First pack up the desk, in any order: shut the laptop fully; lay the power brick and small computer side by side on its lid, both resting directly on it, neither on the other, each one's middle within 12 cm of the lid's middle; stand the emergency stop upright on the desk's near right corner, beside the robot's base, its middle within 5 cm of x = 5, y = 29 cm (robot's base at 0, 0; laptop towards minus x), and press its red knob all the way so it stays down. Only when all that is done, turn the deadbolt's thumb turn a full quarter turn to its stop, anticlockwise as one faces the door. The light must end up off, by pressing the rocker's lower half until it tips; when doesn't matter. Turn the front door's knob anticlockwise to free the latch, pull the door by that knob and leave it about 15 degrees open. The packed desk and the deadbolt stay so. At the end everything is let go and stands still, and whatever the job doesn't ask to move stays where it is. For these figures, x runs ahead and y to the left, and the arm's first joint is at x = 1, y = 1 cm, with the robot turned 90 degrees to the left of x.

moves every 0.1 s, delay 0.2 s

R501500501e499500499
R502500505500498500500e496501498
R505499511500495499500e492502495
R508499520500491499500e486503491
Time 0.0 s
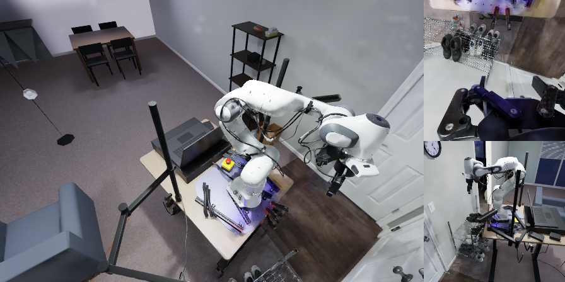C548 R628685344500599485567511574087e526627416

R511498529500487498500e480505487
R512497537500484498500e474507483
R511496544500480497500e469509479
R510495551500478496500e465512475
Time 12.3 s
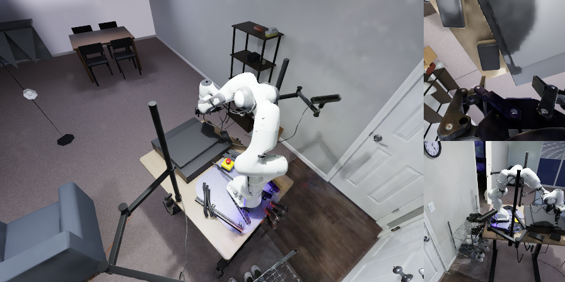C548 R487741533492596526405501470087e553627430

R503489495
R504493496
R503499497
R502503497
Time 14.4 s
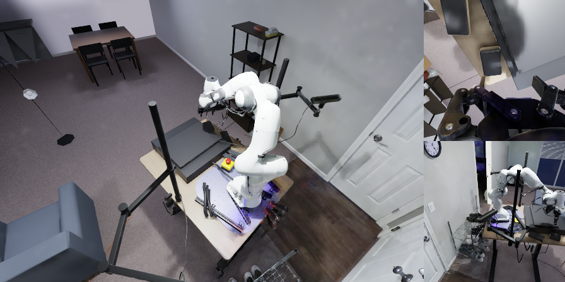C548 R493742533487598514405492469087e554628431

R494570532484491511500e479570554
R491559526487491509500e479564544
R489542520491493506500e482550531
R489525514495495503500e485534519
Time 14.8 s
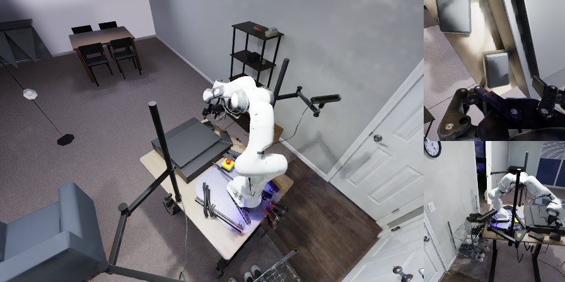C548 R497760541475597495409475466087e552642444

R490513509497497500500
R492506505498498499500
R494505503498498498500
R496506502
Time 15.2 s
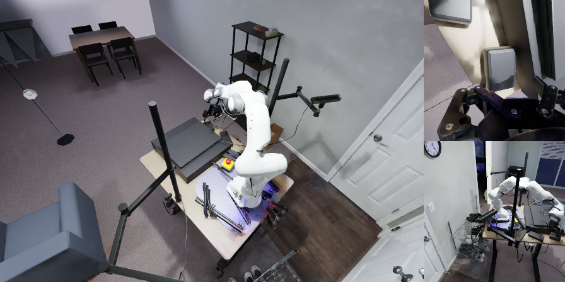C548 R495767544470595490412468464087e550651450

R498508501
R497508502
R497508503
R498505502
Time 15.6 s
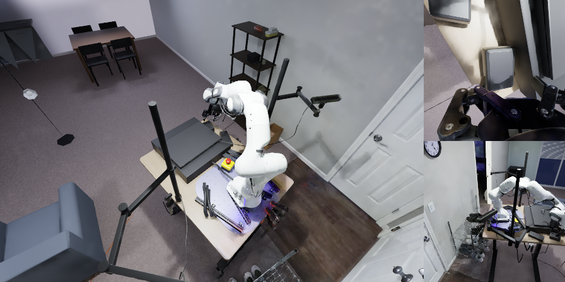C548 R494766544471595488412469464087e549651451

R500503502
hold
R502498500
R501497499
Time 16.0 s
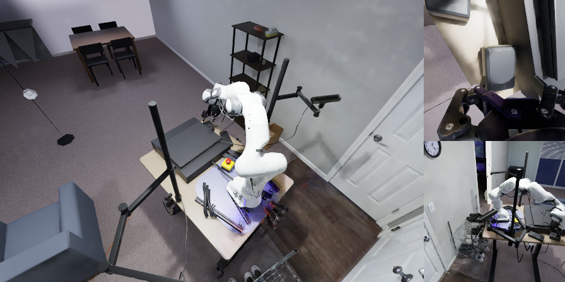C548 R493769545472595487412469463087e547654452

R501498498
R501498498
R501498498
R501498498
R501498498
R501498498
R498501501500499500500
R496504503500498500500
R496509504
R495514506501497500500
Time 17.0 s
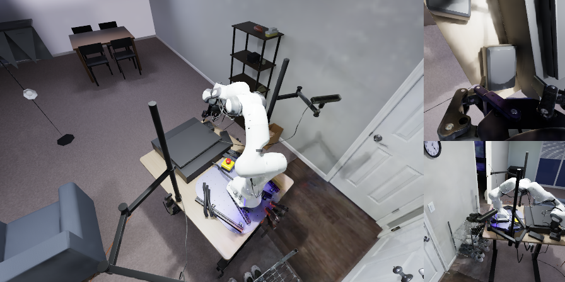C548 R494769545472595487412469463087e547654452

R495520506
R495525506
R495528507
R496529508502498500500e502523511
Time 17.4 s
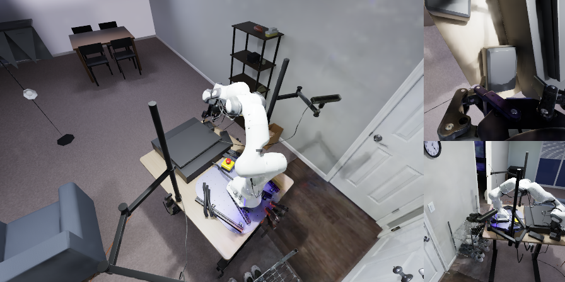C548 R493770545472595486412469463087e547655452

R496528509503498500500e502523511
R496527510503498500500
R498523510
R498519509
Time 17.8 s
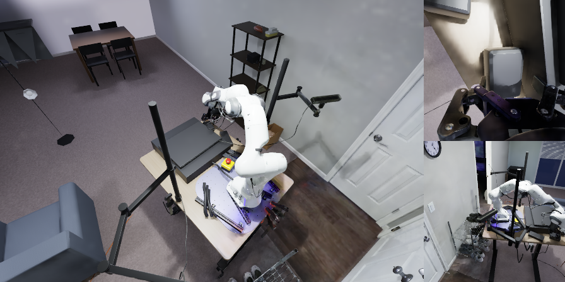C548 R493777544472595485413469463087e547659454

R498513509
R499509509503499500500
R499507509503498500500
R499506509503498500500
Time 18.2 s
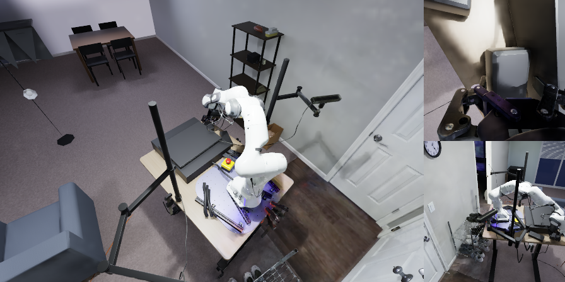C548 R493781544472595485413468463087e547661455

R499507509
R500507508
R500507507
R500506505
R499503503
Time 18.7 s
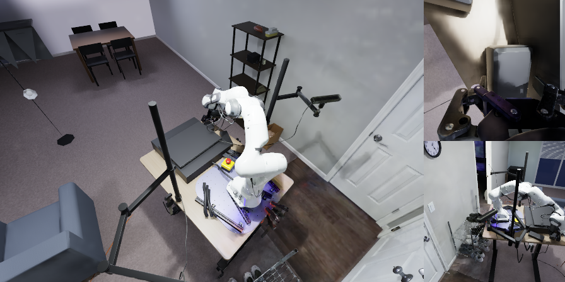C548 R492781545472595487413469461087e547662456

hold
hold
R500498499
R500499499
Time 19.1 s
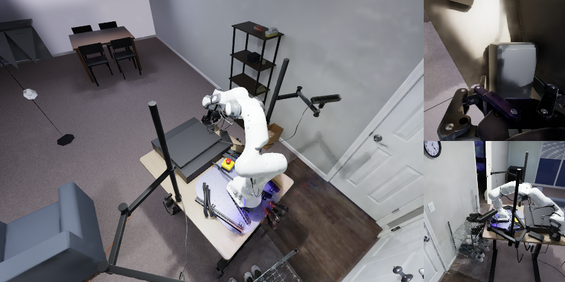C548 R492783547472595487413469461087e548664456

R501499498
R501499498
R501499498
R501499498
R501499498
R501499498
R501499498499500500460
R501499498499500500460
R501499498499500500460
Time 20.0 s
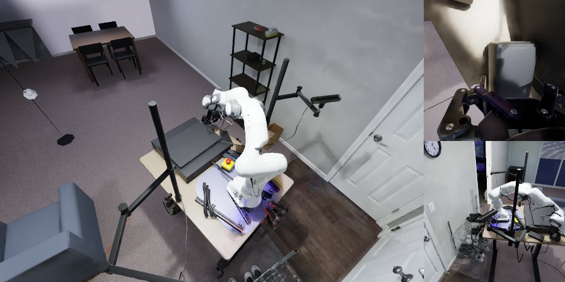C548 R492783547472595487413469461087e547664456

R503500499499501499460
R502500499500501499460
R502500499500501499460
R502500499
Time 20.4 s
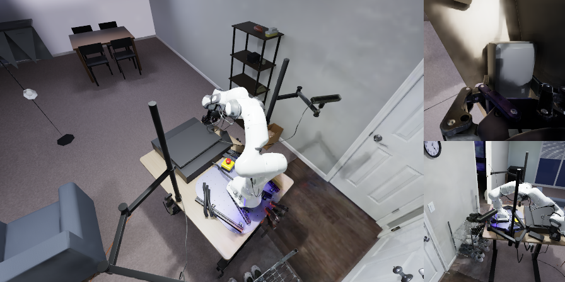C548 R492782547472595487414469460077e547664456

R502500499
R502500499
R502500499
R503481500
R504462500
R504435501
R500410502
R493398495499500501490
R489397488500499502490
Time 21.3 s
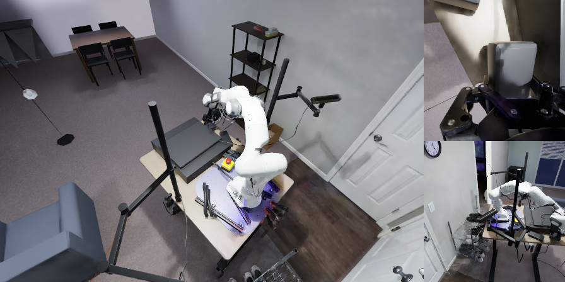C548 R494776547473596487413470460077e548660455

R480416471500497502490
R471436457500496502490
R460460437499493502490
R452476424499492501490
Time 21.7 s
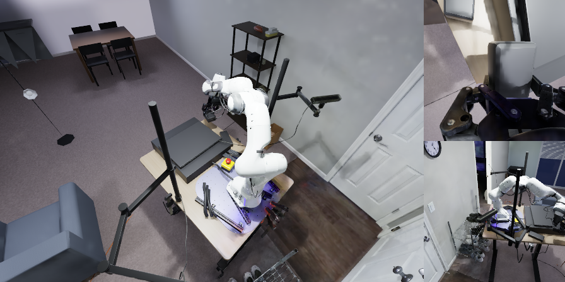C548 R493750545474596487414472458077e549646447

R447485417500491501490
R445488415502491501490
R446487415503491501490
R448485417503491502490
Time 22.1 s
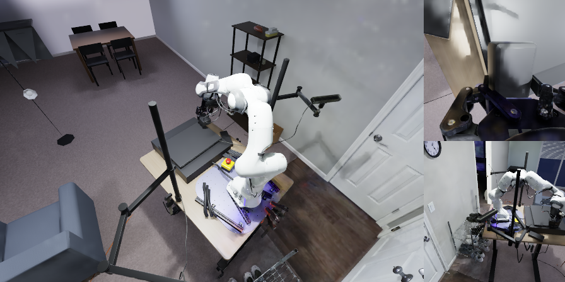C548 R482745524477596483418471450077e547635438

R449483418503491502490e500471461
R450482420503491502490e500475464
R452482425503492502490
R456484431503492501490
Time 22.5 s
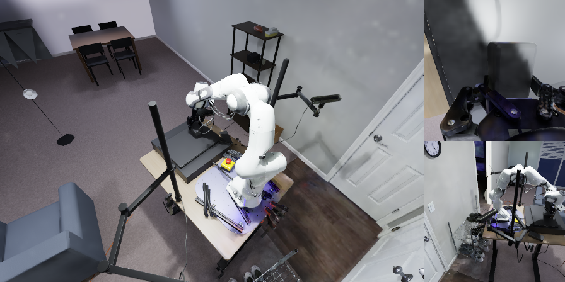C548 R467746498480596481424472441077e544627427

R465493448504494501490
R470501461504495501490
R478510480504497502490e500503504
R484517493503499502490e501508514
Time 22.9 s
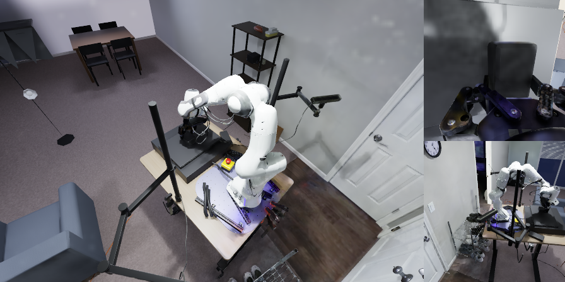C548 R456746476482596479430473434077e543623421

R486514502502500503490
R485510507501501503490
R483504509501501504490
R482503509502501504490
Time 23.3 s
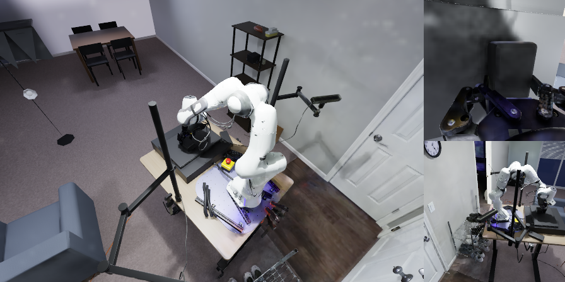C548 R455753470484597480431475432077e542623421

R482503509502501504490e503510517
R482503509502501504490e503510517
R482503509501501504490
R482503509501501504490
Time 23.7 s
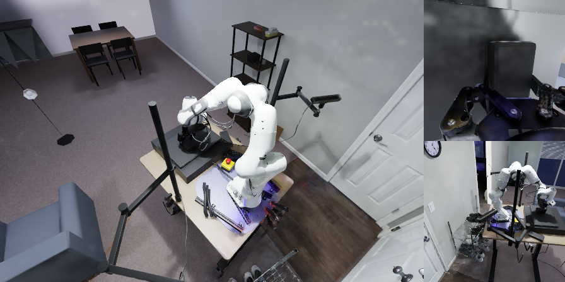C548 R455754470485597480431475432077e542624422

R482503509501501504490
R482503509501501504490
R482503509501501504490
R482503509501501504490
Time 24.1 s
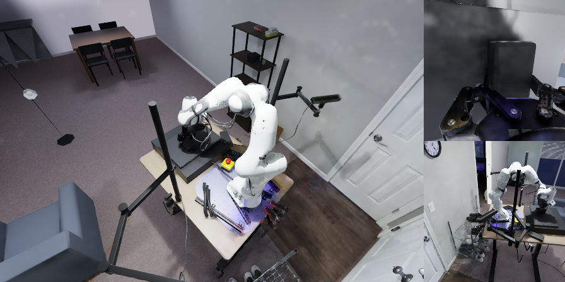C548 R455754470485597480431475432077e543624423

R482503509501501504490
R482503509501501504490
R482503509501501504490
R482503509501501504490
R482503509501501504490
R482501509501501504514
R482498509501501504511
R482482509501501504511
R483467508501501504508
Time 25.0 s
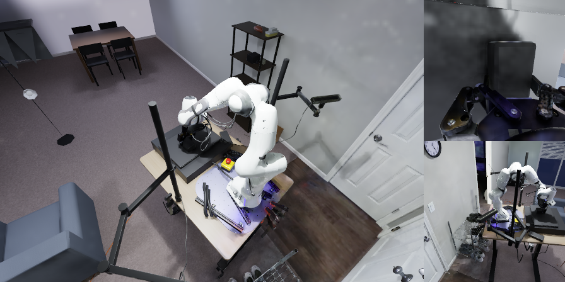C548 R455754470485597481431476432078e543624423

R492452508500501502495
R503442508499502501500
R524446513499505499500
R540454517499507498500
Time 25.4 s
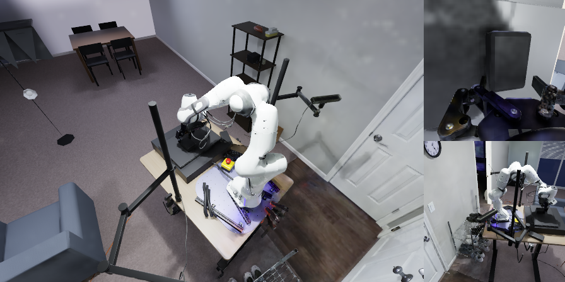C548 R453748473482597482431475432085e545623422

R558467523500509497500
R570477526500510496500
R577484528500511496500
R579485528499511496500
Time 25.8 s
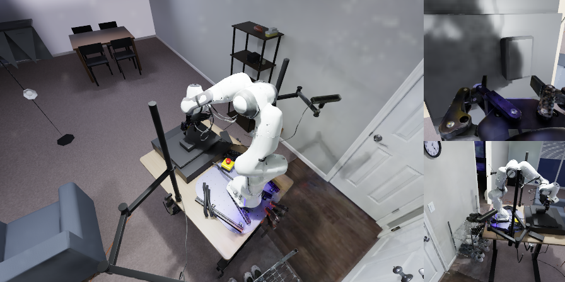C548 R466737481485598485424479439082e549619415

R578484528499511497500
R576483528500511497500
R571483527500510497500
R567483525500509496500
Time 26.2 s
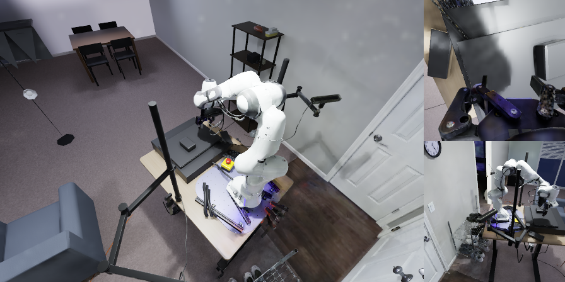C548 R492736493489599487414484451082e554616411

R552485519500506496500
R539486516501503497500
R519487509
R506488504
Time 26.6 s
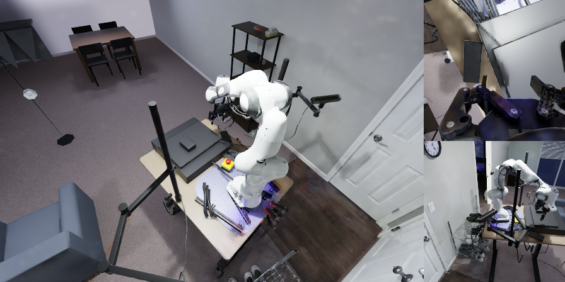C548 R513734502492599488408488462082e557615410

R499488501500497500500
R497488500500496500500
R497488500500496500500
R497489500500497500500
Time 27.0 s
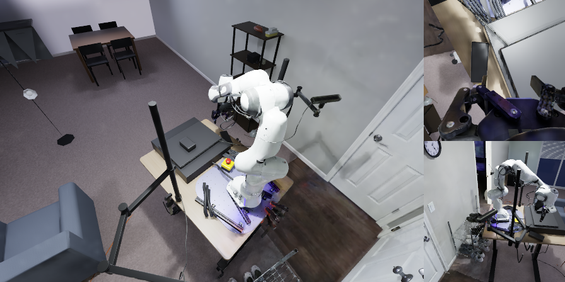C548 R517734503492599489407489464082e558615409

R497493500
R497497499
hold
R499502500
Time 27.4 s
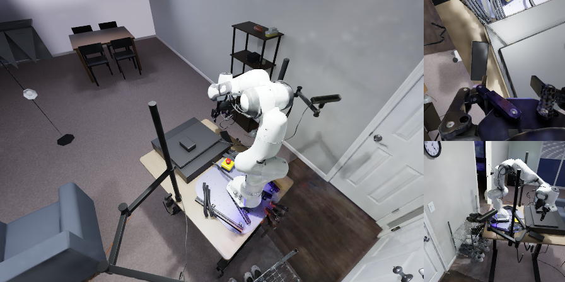C548 R517730503493599489408489462082e558615408

R500502500
R500502500
R500502500
R500502500
R500502500
R500502500
R500502500
R500502500
R502510504e501503507
R508531511499503502500e502508521
R517561519499505502500e502517540
R527591524500506501500e498527556
R535610523500506498500e492535564
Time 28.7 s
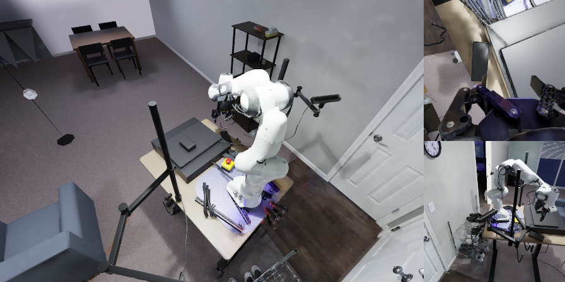C548 R518733504492599488408489463082e558616411

R539609517501505495500e486537561
R531583512501503494500e484531546
R517546508502501495500e487519525
R504514507502500497500
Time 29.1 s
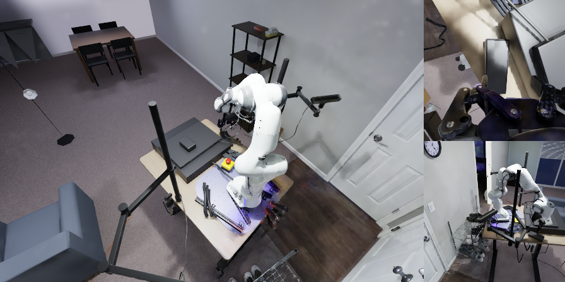C548 R530763509493599488405489470082e557624426

R497495508503500499500
R497490508503500499500
R498491506
R499493504
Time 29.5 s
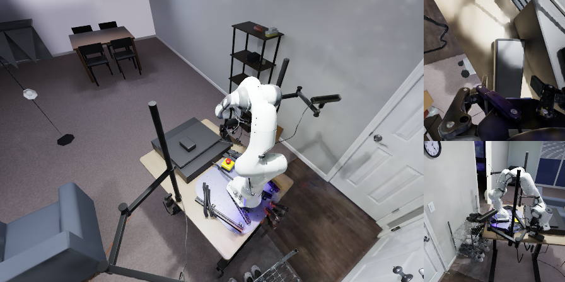C548 R533773510495599488405492470082e555628432

R499494502
R499496501
hold
hold
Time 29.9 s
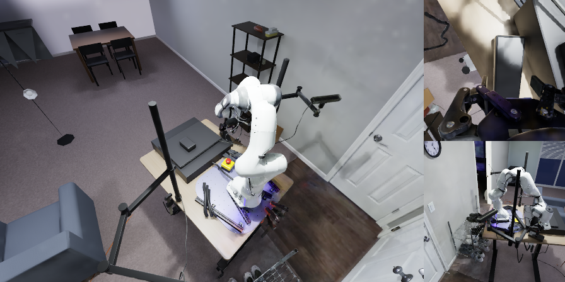C548 R533771511496599489405492470082e554628431

R501501498
R501502498
R501502498
R501502498
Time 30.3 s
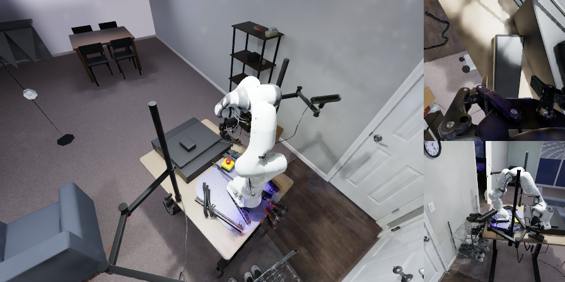C548 R533770511496599490405493470082e554628431

R501501498
hold
hold
hold
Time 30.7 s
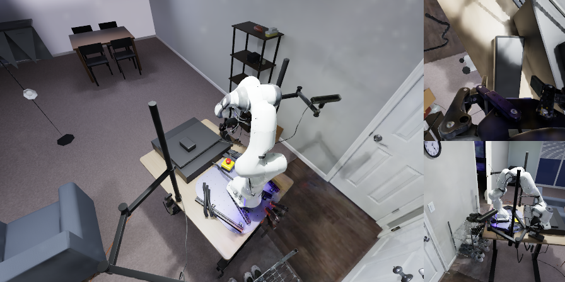C548 R533771511496599489405493470082e554628431

hold
R497497498498501506500
R495494496497502512500
R493496494495503515500
R493498493495502517500
R494498494496501513500
R493499496497500509500
